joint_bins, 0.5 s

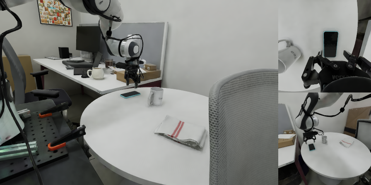R joints 16 64 12 -69 -15 132 27, 684 305 56, 0 0 -100, -7 100 0, 88. Camera 86 -518 388, 59 73 -34, 79 -61 5

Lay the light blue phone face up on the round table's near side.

129 137 126 130 126 134 128 255
